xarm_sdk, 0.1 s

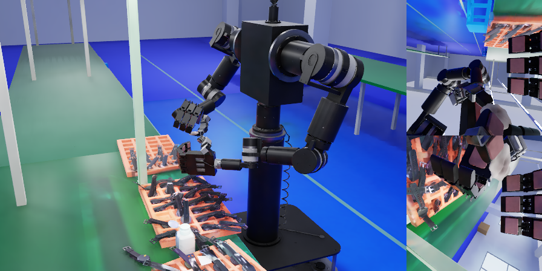R 356 -97 280, -29 94 -18, 84 34 42, 45, tips -26 92 160, -28 139 167, -32 159 141, -33 179 115. L 350 -60 234, 28 -58 77, -33 69 64, 60, tips -24 -98 158, -22 -158 170, -27 -181 147, -27 -199 118. Camera 940 1680 945, -32 -88 -34, -94 34 0
right.set_servo_cartesian([355.6, -96.9, 280.0, 112.7, -62.8, 176.7])
right.set_gripper_position(330)
right.move_thumb(-26.0, 91.5, 160.4)
right.move_index(-28.2, 139.2, 166.6)
right.move_middle(-31.6, 159.4, 141.3)
right.move_ring(-32.9, 178.7, 115.2)
left.set_servo_cartesian([349.7, -59.6, 233.8, 39.9, 0.1, 25.8])
left.set_gripper_position(417)
left.move_thumb(-23.6, -97.6, 158.5)
left.move_index(-21.8, -158.1, 170.5)
left.move_middle(-27.4, -181.4, 147.2)
left.move_ring(-27.4, -198.5, 118.2)

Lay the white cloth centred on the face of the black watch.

right.set_servo_cartesian([355.6, -94.7, 277.9, 112.8, -62.8, 176.6])
right.set_gripper_position(327)
right.move_index(-27.7, 139.1, 166.5)
right.move_middle(-31.9, 159.3, 141.2)
left.set_servo_cartesian([349.7, -59.6, 233.7, 39.9, 0.0, 25.8])
left.set_gripper_position(415)
left.move_thumb(-23.0, -97.8, 158.4)
left.move_index(-21.2, -158.9, 171.1)
